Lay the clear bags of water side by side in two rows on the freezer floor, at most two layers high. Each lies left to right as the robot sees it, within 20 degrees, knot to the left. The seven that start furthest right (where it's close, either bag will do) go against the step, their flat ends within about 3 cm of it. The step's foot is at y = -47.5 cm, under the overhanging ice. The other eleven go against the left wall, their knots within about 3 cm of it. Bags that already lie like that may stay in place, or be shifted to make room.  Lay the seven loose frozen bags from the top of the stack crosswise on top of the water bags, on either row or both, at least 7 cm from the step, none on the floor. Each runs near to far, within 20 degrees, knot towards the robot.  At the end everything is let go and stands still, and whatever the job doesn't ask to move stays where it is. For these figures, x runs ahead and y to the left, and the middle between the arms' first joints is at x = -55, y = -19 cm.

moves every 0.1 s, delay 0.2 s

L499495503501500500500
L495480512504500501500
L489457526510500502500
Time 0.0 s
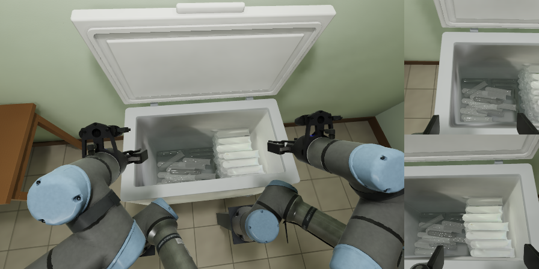C567 R573644303491587548599504512088 L448644292495588548599499513087

L480427544516501504500
L471397560523502506500
L475412551519502505500
L469390560523502507500
L462368567527503510500
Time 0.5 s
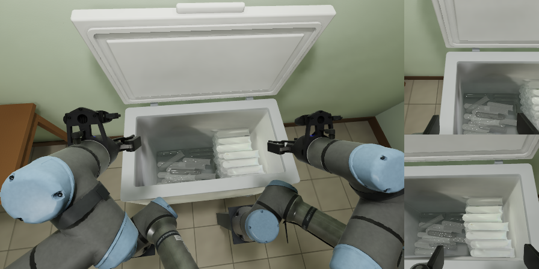C567 R573644303491587548599504512088 L444629300493581558599500512087

L468390555523503509500
L461366562527505512500
L471400545520504509500
L463374552525505513500
L471404539519504510500
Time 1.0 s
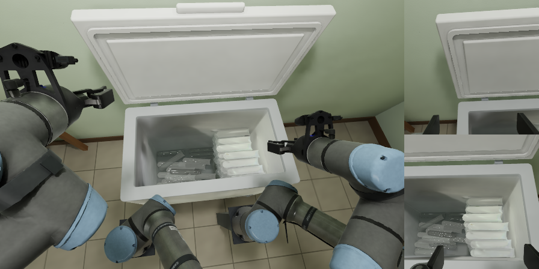C567 R573644303491587548599504512088 L434594318488564576599507510087

L463376546524506515500
L472405534519505512500
L465380540523507518500
L460362541526509523500
L467387533522508520500
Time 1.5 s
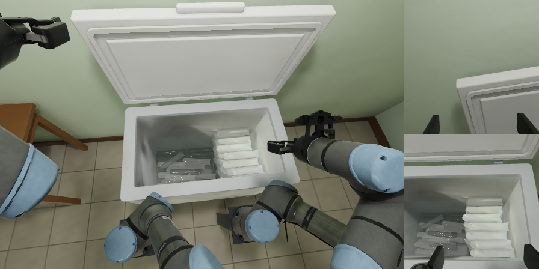C567 R573644303491587548599504512088 L423557333486541590598518507087

L464377532524509524500
L464378527524510528500
L463377524524512533500
L464385520523512537500
L467402514520512538500
